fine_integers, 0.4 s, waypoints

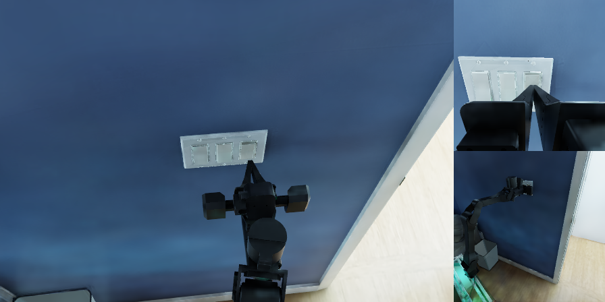R 570 -95 417, 100 -1 1, -1 -100 -1, 0. Camera 157 -8 1160, 52 -5 -85, -11 -99 0
56953,-9550,41712,22089,-177,22290,0

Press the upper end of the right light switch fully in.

59552,-9784,41606,22079,-163,22259,0
